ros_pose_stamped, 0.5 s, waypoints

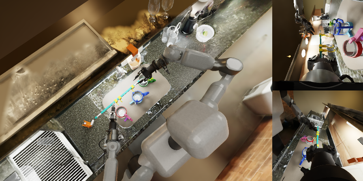R 421 -90 273, 12 79 -59, 94 10 33, 31. L 401 123 211, 79 -61 -1, 0 1 -100, 12. Camera 132 133 1272, 23 -18 -96, -62 -79 0
right_pose: {position: {x: 0.4212, y: -0.0903, z: 0.2733}, orientation: {x: -0.542, y: -0.709, z: -0.395, w: 0.215}}
right_gripper: {position: 0.0313}
left_pose: {position: {x: 0.4014, y: 0.1229, z: 0.2113}, orientation: {x: -0.312, y: 0.638, z: -0.631, w: 0.313}}
left_gripper: {position: 0.0118}

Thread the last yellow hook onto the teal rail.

right_pose: {position: {x: 0.4047, y: -0.0752, z: 0.2819}, orientation: {x: -0.442, y: -0.730, z: -0.511, w: 0.106}}
right_gripper: {position: 0.0318}
left_pose: {position: {x: 0.4015, y: 0.1231, z: 0.2113}, orientation: {x: -0.312, y: 0.638, z: -0.631, w: 0.312}}
left_gripper: {position: 0.0000}
